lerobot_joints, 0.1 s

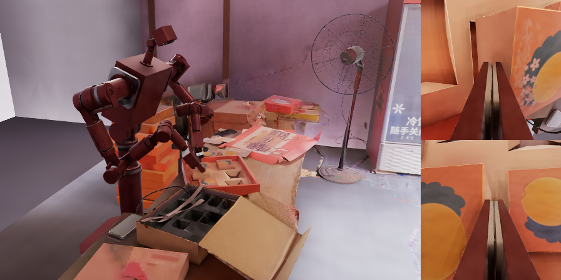R joints 133 -96 -98 -110 13 98 -14, 378 -137 94, 47 34 -81, 49 -87 -8, 0. L joints 19 98 -10 -96 -31 81 -123, 327 -50 87, 26 -45 -86, 42 -75 52, 0. Camera 977 -1679 846, -32 88 -34, 94 34 0
{"right_j1.pos": 132.8, "right_j2.pos": -95.7, "right_j3.pos": -98.2, "right_j4.pos": -109.9, "right_j5.pos": 12.9, "right_j6.pos": 97.6, "right_j7.pos": -13.6, "right_grip.pos": 0, "left_j1.pos": 19.3, "left_j2.pos": 98.1, "left_j3.pos": -9.8, "left_j4.pos": -96.5, "left_j5.pos": -30.9, "left_j6.pos": 80.6, "left_j7.pos": -122.7, "left_grip.pos": 0}

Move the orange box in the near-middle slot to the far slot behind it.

{"right_j1.pos": 135.1, "right_j2.pos": -95.8, "right_j3.pos": -99.1, "right_j4.pos": -107.9, "right_j5.pos": 13.3, "right_j6.pos": 97.2, "right_j7.pos": -12.1, "right_grip.pos": 0, "left_j1.pos": 18.1, "left_j2.pos": 97.1, "left_j3.pos": -10.7, "left_j4.pos": -96.4, "left_j5.pos": -32.0, "left_j6.pos": 80.5, "left_j7.pos": -121.2, "left_grip.pos": 0}
